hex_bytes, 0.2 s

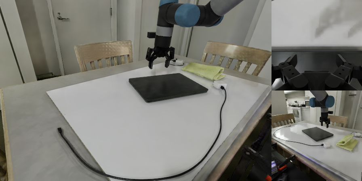R 130 238 734, -2 100 6, 93 0 37, 85. Camera 307, 2 46 89, 100 -5 0

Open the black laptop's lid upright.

6FE7F275A927901A84006
